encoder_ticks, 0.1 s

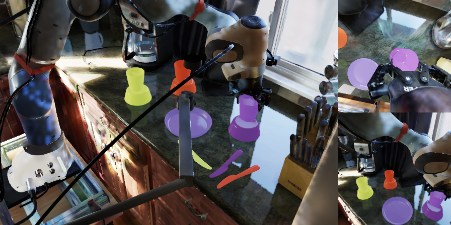R joints -12 28 -24 -96 29 130 114, 619 -361 122, 26 5 -97, 26 -97 2, 76. Camera -147 -859 746, 50 62 -60, 78 -62 0
1910,2366,1771,953,2380,3532,3344,76

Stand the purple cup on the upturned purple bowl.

1911,2368,1768,958,2378,3523,3350,36
